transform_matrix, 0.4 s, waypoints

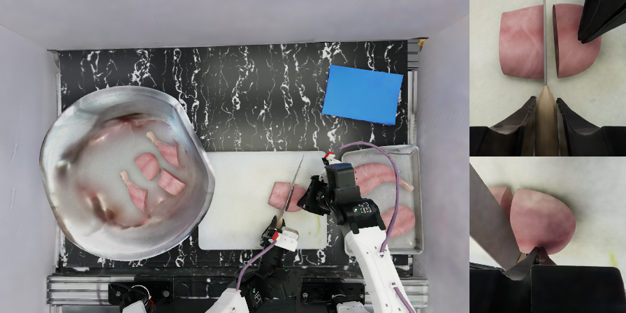R 306 -194 56, 5 29 -96, -30 -91 -29, 0. L 242 -128 40, 82 -31 -48, -32 -95 6, 20. Camera 455 0 852, -2 1 -100, 0 -100 -1
right matrix: 0.954 -0.297 0.045 0.306 -0.297 -0.911 0.286 -0.194 -0.044 -0.286 -0.957 0.056; gripper: 0.000
left matrix: 0.470 -0.321 0.822 0.242 -0.106 -0.945 -0.308 -0.128 0.876 0.058 -0.479 0.040; gripper: 0.020

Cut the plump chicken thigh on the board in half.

right matrix: 0.955 -0.288 0.069 0.311 -0.295 -0.913 0.280 -0.195 -0.018 -0.288 -0.958 0.047; gripper: 0.001
left matrix: 0.312 -0.282 0.907 0.250 -0.096 -0.959 -0.265 -0.119 0.945 -0.005 -0.327 0.050; gripper: 0.000
